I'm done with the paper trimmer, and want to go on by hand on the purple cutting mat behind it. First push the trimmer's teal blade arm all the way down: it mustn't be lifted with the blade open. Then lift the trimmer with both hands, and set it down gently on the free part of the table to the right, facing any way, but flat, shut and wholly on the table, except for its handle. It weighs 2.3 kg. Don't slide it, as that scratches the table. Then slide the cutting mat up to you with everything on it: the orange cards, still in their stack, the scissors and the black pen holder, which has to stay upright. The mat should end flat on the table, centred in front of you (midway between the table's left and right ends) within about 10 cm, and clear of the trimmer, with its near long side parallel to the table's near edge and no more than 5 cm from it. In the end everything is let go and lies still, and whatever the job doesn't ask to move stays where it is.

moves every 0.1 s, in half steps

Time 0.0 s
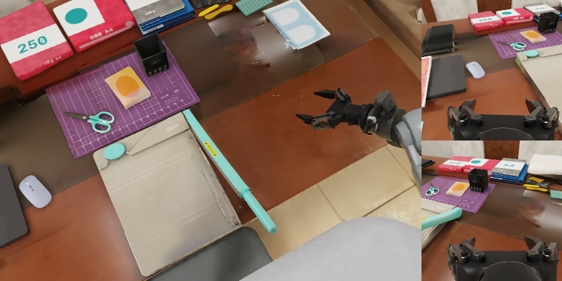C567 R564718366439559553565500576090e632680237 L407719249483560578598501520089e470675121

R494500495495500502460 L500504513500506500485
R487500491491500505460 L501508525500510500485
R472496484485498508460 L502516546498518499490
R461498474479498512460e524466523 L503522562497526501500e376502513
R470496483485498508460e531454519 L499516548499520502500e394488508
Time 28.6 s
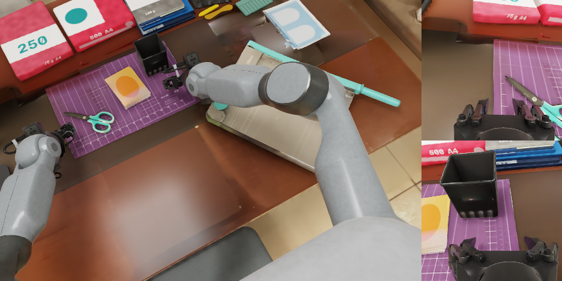C567 R470764418466577553588507547089e547644330 L379762370479575562587486547045e405671242

R494498499 L504504500
R493496501 L504502500
R496498500
R496498500
hold
hold
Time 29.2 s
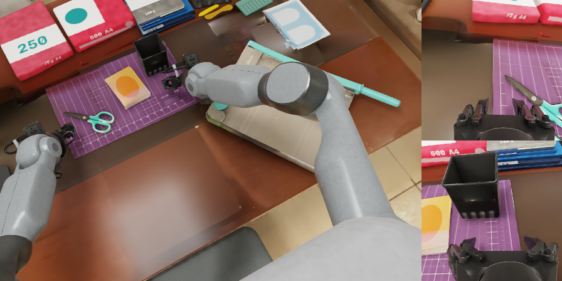C567 R469763418465577553588507547089e547644330 L379762369479575562587486547045e405671242

hold
hold
R501506498 L502508496
R502514496 L504514493
R504520493 L504518491
R503522490502498501500 L504518491
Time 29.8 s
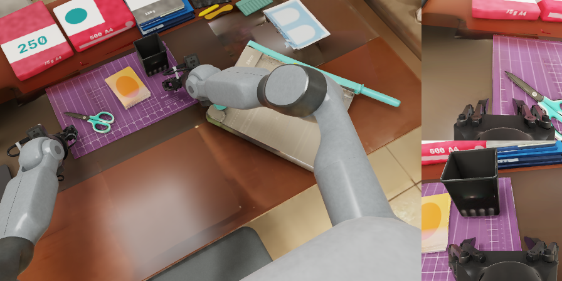C567 R469765418465577554588507547089e546645330 L380765368479576562587486547045e406672242

R504518493 L504514493
R506516492 L503510495
R505512494 L502506496
R505510494 L502508496
R505512494 L500508496
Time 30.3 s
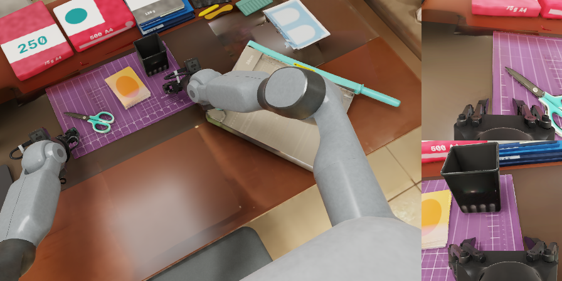C567 R469768416464576554587508548089e547647330 L381767368479575562587486547045e406673241

R505512494 L501510494
R505510494 L505512494
R501508494 L508514493
R498508490 L512512493
R495506487 L516512495e499496502
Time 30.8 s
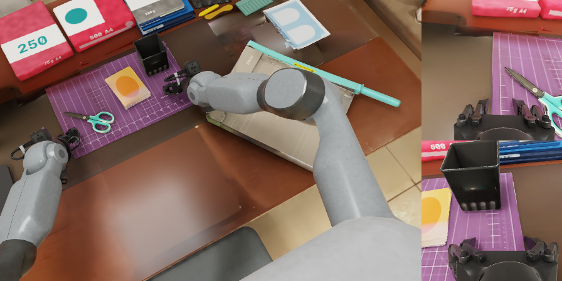C567 R469769416464576554588507548089e546647330 L381767368478575563587486547045e406674241

R495506487 L516512495e498494504
R494506486 L518512495
R492506485 L521512497
R492506485 L521512497
R490506484 L523512498
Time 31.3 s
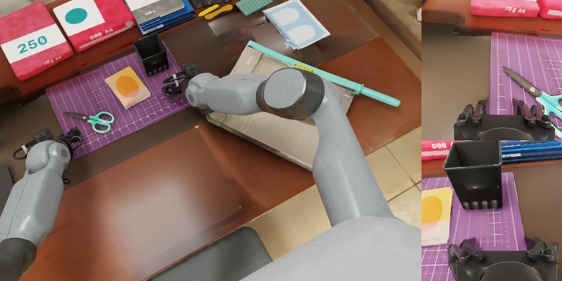C567 R469769415465576555588507547089e546647330 L382767368478575563587487547045e406673241

R488506483 L523512498
R489506486 L520512496
R489506486 L520512496
R489506486 L520512496
R489506486 L520512496
R489506486 L520512496
R489506486 L520512496
R491504487 L520512496
R491504487 L520512496
R491504487 L520512496
R490504488 L520512496
R490504488 L520512496
R490504488 L520512496
R490504488 L520512496
R490504488 L520512496
R490504488 L520512496
R490504488 L520512496
R488504479497500501500 L516508490
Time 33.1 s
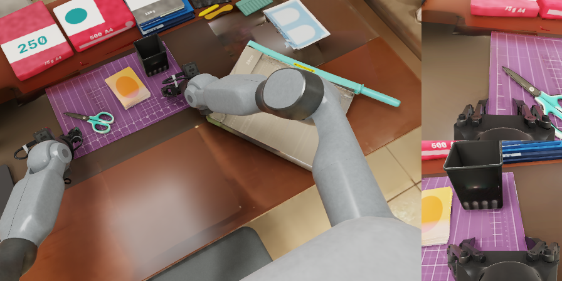C567 R469769414465576555588506547091e546647330 L383767368477575562587487547045e406673241

R485502471497502501500 L513504482
R485502457 L514504467
R487502449 L516504459
R492502445 L521504457
R495502446 L524504456500502496500
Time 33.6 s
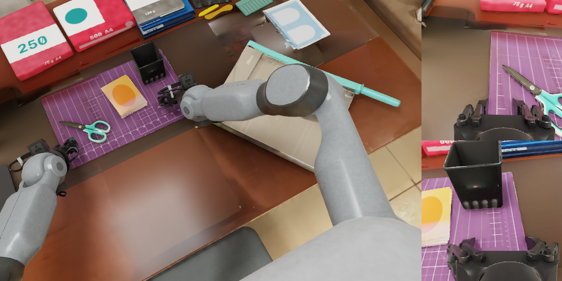C567 R466769404466576555589507546091e547644330 L381767358476575562587488548045e399673231

R497502447 L526504457
R499502448 L529504459
R501502449 L531504460
R503502448 L531504460
R503502448 L531504460
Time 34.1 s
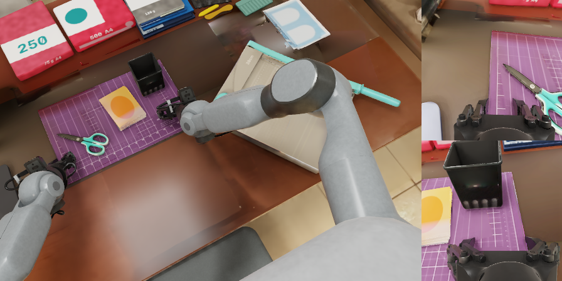C567 R466769393466576555589507546091e550641331 L381767346476575561586488549045e394672220

R505502449498496499500 L532504458e492510454
R507502450e521500502 L534504459e493512454
R509502449e521502502 L536504458
R509502451 L538504459
R509502449 L538504459500502496500
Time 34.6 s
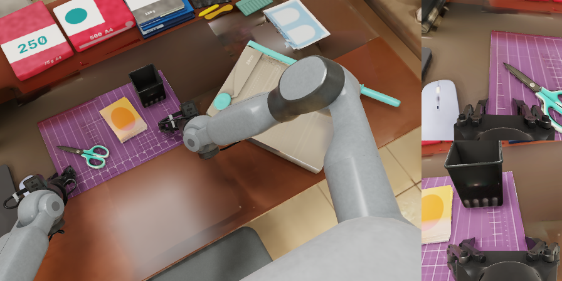C567 R468769383465576555588506547091e553641332 L383767335476575561586488549045e391672209

R516502450 L544504461
R521502452 L548504461
R524502456 L551504465500504496500
R524502456 L550504467500504496500
R523502458 L550504467500504496500e503508466
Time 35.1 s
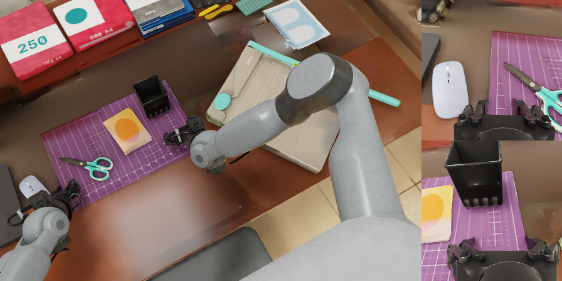C567 R473769371465576554588507547091e556639332 L387767324475575561586488550045e389671200

R523502458 L551504465501504494500e504508464
R525502459 L551502465501504494500
R523502458 L551504465
R522502460 L549504468
R522502460e522506500 L546502469
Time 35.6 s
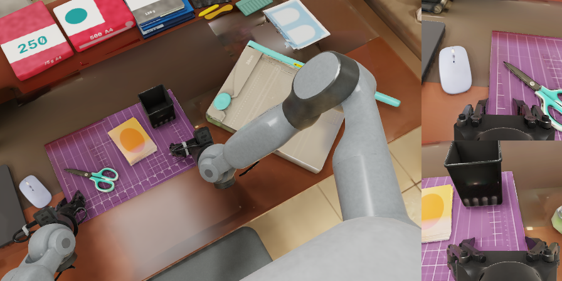C567 R478769362465576554588507547091e559638332 L392767315475575561586488550045e389671192

R521502461e525508499 L546502469
R520500463 L546502469
R519500462 L544502468
R519502462 L544502468
R518502464 L544502470e506504474
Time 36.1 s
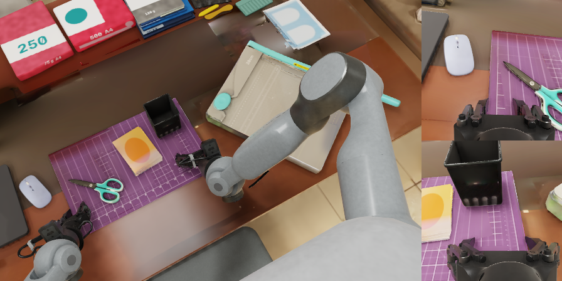C567 R483769353465577554588507547091e563640332 L398767306476575561586488549045e389669186

R519500465e529516496 L543502472e506506474
R520500463e533520496 L543502472
R518500464 L543502472
R517500466 L541502471
R516500468 L541502471
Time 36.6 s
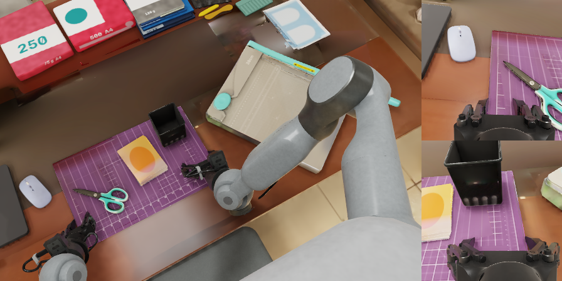C567 R488769345466577554588507547091e567642331 L402767298476575561586488549045e389668180

R516500468e529520494 L542502474
R516500468e538526492 L542502474
R515500469 L540502473
R515500469 L540500473
R515500469 L539500475
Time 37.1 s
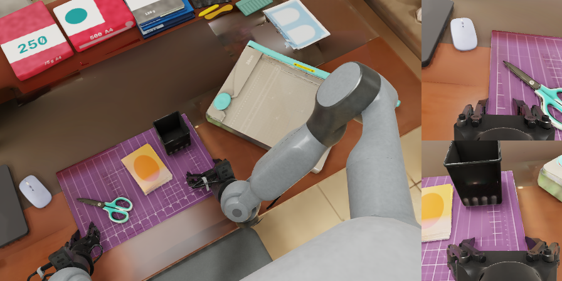C567 R492769338466577554588506547091e572646330 L406767291476575561586488549045e389665176

R515500469e534524490 L539500475
R514500471e539528488 L538500476
R513500473 L537500478
R514500471 L537500478e506502483
R515500469e529522490 L536500476e507502481
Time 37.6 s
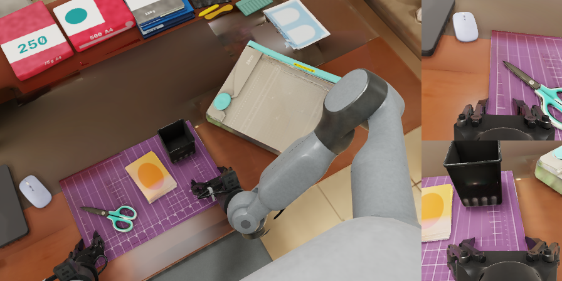C567 R495769332466577554588506547091e576650329 L409767285476575561586488549045e389664172

R514500471e536526486 L536500476
R513500473 L535500479
R513500473 L537500480
R513500473 L536500477
R513500473e532522485 L536500477
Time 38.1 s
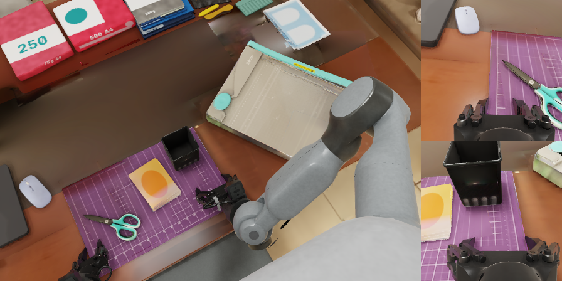C567 R498769325466577554588506547091e581654327 L413767278476575561586488549045e390662168

R513500473e538528481 L535500479
R513500473 L537500480
R513500473 L537500480
R513500473 L536500477
R513500473e530520484 L536500477
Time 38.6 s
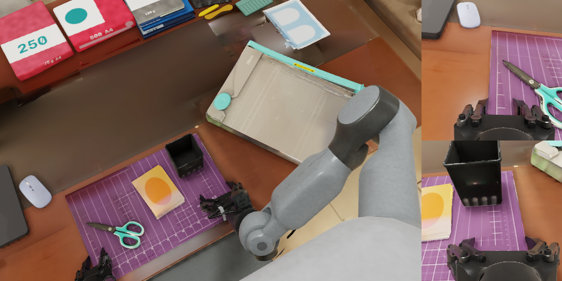C567 R501769320466577554588506547091e585658324 L416767273476575561586488549045e390660166

R509500482e534522481 L531500486
R508500484 L529500490
R508500484 L529500490
R508500484 L529500490
R506500487e522512486 L529500492
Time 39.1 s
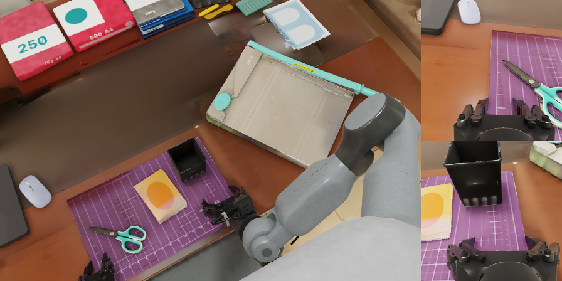C567 R503769316466577554588506547091e589661322 L418767269476575561586488549045e390659165

R505498494e530510484 L522498495
R508498502 L514498498
R508496506 L509498500
R509496509 L506496501
R509498509 L506496501
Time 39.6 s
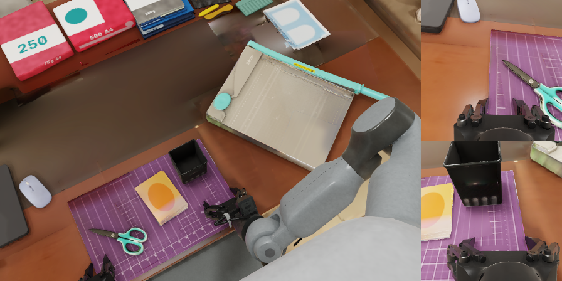C567 R504769315465577553587507548091e593662320 L419767268478576561586486548045e390658164

R508498511e514500494 L505498503
R506498510e514500494 L505498503
R506498510 L505498503
R506498510 L505498503
R506498510 L505498503
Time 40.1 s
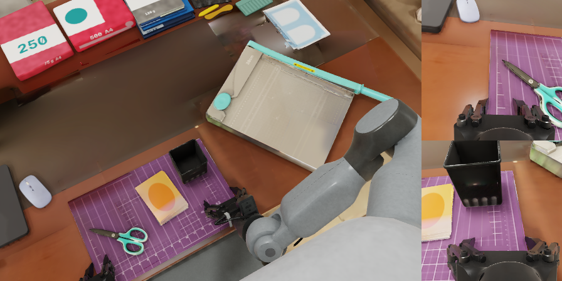C567 R504769315465577553587507548091e594663319 L419767268478576561587486548045e390658164

R505500507 L504498502
R504500506
R503500504
R503500504
hold
hold
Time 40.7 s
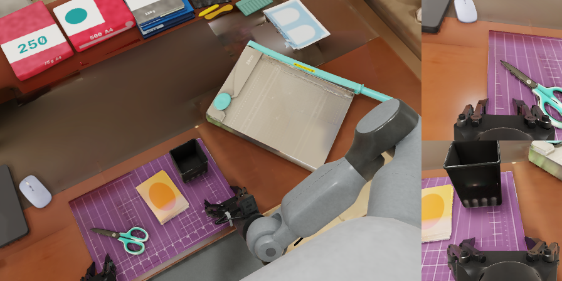C567 R505768316465577553588507548091e595662319 L420767269479576562587485548045e390658164

L495502497
L495502497
R504492502 L493492496
R506482501 L494484495
R514454503 L488454492500498500540
R522430506 L484430488500500500540
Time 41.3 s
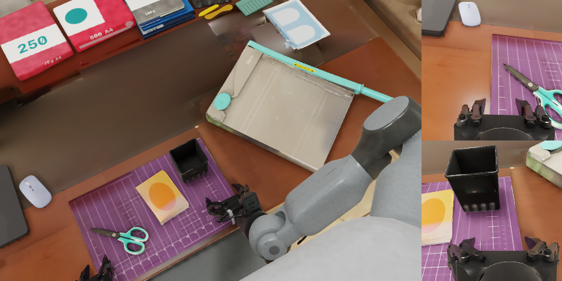C567 R506762317465577553588507548091e599658318 L418761267478576561586486548065e389652162

R531412513 L474410485502500501533
R539404517 L473402482500500500514
R534418517 L478418487500500500505
R526438515 L485438495
R514468507 L495470497
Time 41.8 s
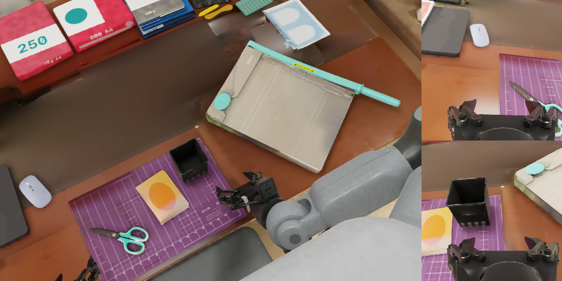C567 R513744320465577554588507548091e613646313 L412742263478576561586486549088e389634155

R505488503 L497490501
hold
hold
hold
hold
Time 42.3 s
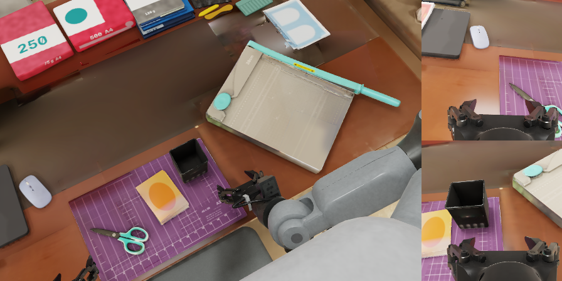C567 R514743320465577554588507547091e614645313 L412742263478576562586486549088e389633155

hold
hold
hold
hold
hold
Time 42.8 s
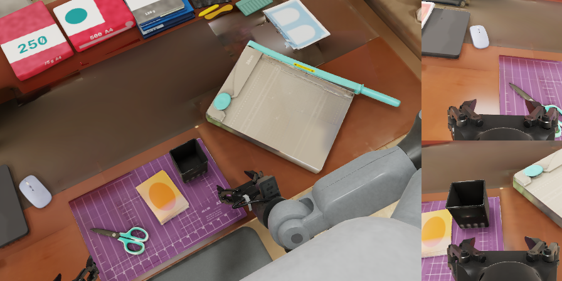C567 R514743320465577554588507547091e614645313 L412742263478576561586486549088e389633155

hold
hold
hold
hold
hold
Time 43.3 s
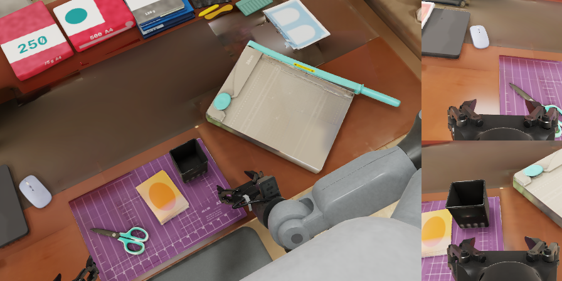C567 R514743320465577554588507547091e614645313 L412742263478576561586486549088e389633155

done
